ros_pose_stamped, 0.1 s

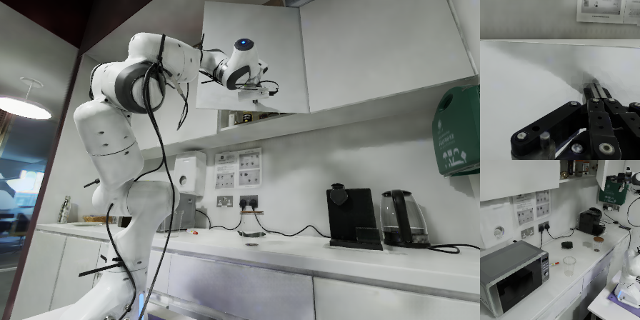R 431 -200 1090, 94 33 -5, -33 95 0, 0. Camera -365 -583 530, 83 49 26, 50 -86 2
pose: {position: {x: 0.4315, y: -0.1997, z: 1.0896}, orientation: {x: -0.120, y: 0.713, z: 0.113, w: 0.681}}
gripper: {position: 0.0002}

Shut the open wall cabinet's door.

pose: {position: {x: 0.4735, y: -0.1864, z: 1.0972}, orientation: {x: -0.079, y: 0.748, z: 0.070, w: 0.655}}
gripper: {position: 0.0000}
